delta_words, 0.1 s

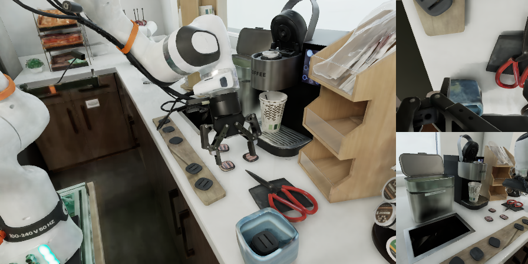R 63 368 494, 14 88 -45, 94 2 34, 84. Camera 478, -4 49 87, 100 9 0

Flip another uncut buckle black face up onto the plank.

R left 1 down 17 away 83 tipnear 12 cw 5 tipright 4
